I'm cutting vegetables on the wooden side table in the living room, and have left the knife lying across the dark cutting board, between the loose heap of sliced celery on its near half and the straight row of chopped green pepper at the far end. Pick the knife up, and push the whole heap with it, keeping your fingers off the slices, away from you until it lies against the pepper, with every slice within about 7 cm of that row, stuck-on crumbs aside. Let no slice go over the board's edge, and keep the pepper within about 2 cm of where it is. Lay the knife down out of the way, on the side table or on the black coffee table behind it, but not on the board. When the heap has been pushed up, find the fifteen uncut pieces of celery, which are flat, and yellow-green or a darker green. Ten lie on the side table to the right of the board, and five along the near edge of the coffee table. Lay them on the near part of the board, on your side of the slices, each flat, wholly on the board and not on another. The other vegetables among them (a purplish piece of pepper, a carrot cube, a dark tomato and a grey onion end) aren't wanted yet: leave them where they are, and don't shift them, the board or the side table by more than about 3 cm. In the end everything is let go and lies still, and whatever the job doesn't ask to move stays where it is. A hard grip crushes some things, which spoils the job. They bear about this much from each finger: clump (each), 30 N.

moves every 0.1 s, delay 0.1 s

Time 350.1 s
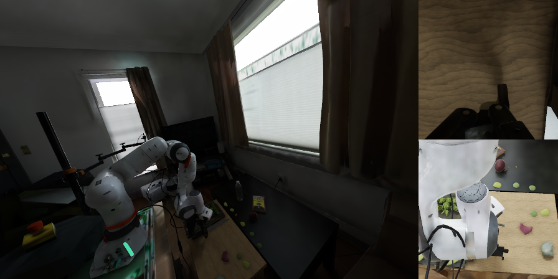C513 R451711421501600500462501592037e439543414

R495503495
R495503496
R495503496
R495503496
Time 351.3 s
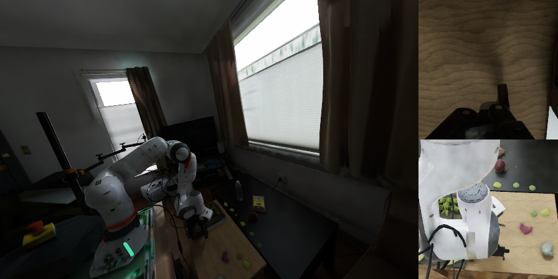C513 R451711420501600499462501592037e439543414

R494503498
R494503499
R494502501
R496500504
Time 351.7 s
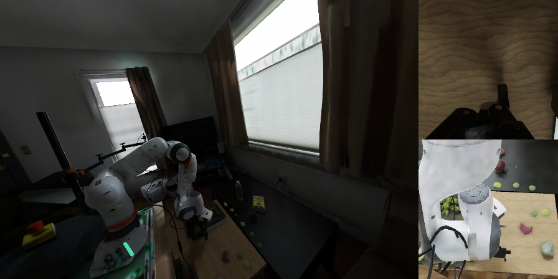C513 R449712418500600498461502592037e439544414

R501497507
R504495507
R505495506
R504495505
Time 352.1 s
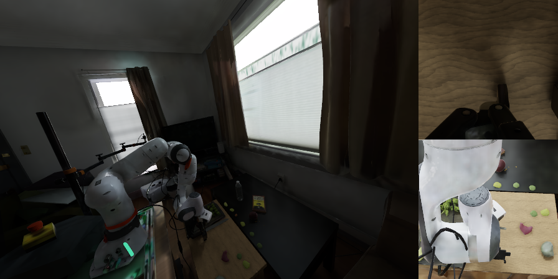C513 R448713419499600499461501592037e440545413

R503495505
R501496503
R500498501
hold
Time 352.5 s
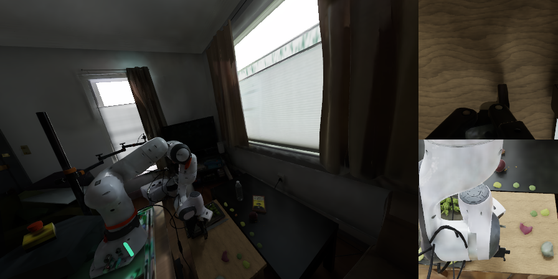C513 R450712420500600500461500592037e440544413

R498500498
R498500498
R498486498
R498473498
R513458489500507500516
R527447479500513500516
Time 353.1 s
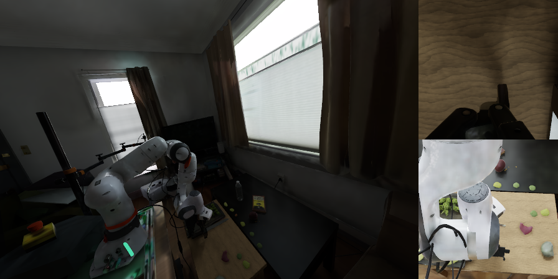C513 R450708421500600500461500592040e440540410

R549456464499524501513
R563469452499532502500
R573483446499538502500
R576494446499540501500
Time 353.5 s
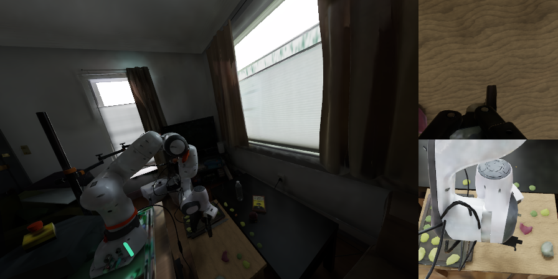C513 R466697409500600500485500599053e443530399

R578501449499540500500
R579505454499540500500
R576511459500539500500
R574519462500537500500
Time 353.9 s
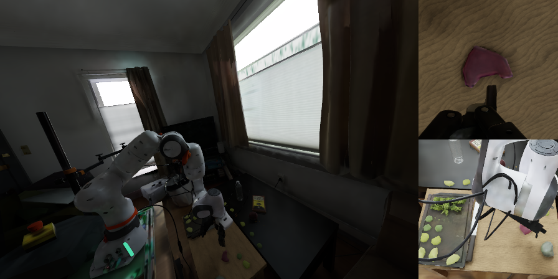C513 R489694391500600500523500597053e448529386

R554533474500528500500
R535546485500519500500
R517547496499511500500
R508543501499507500500
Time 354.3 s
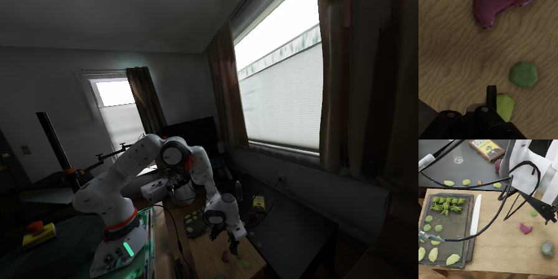C513 R501701383500600501543500590053e451535382

R505531503499505500500
R507519503499504499500
R507511504499504499500
R506508504499504499500
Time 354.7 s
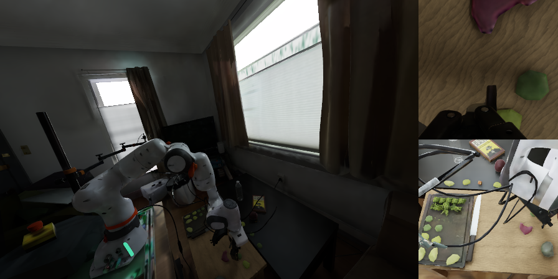C513 R501707383499600501544500590053e452542382

R505507503499503499500
R503508503499503500500
R502507502
R501506501
